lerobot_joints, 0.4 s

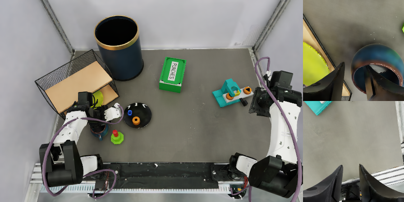R joints -20 65 65 -63 0 0, 222 -384 187, 41 -14 -90, -34 -94 -1, 30. L joints 6 70 37 -38 17 81, 243 317 52, 33 -27 -91, -93 -26 -27, 35. Camera -157 31 965, 48 3 -87, 1 -100 -3
{"right_j1.pos": -19.8, "right_j2.pos": 65.5, "right_j3.pos": 64.8, "right_j4.pos": -63.1, "right_j5.pos": -0.3, "right_j6.pos": 0.4, "right_grip.pos": 34, "left_j1.pos": 5.6, "left_j2.pos": 70.2, "left_j3.pos": 37.0, "left_j4.pos": -38.2, "left_j5.pos": 17.5, "left_j6.pos": 80.6, "left_grip.pos": 40}

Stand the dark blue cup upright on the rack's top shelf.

{"right_j1.pos": -19.8, "right_j2.pos": 65.5, "right_j3.pos": 64.8, "right_j4.pos": -63.1, "right_j5.pos": -0.3, "right_j6.pos": 0.4, "right_grip.pos": 35, "left_j1.pos": 6.6, "left_j2.pos": 70.0, "left_j3.pos": 37.2, "left_j4.pos": -38.8, "left_j5.pos": 17.2, "left_j6.pos": 81.3, "left_grip.pos": 26}
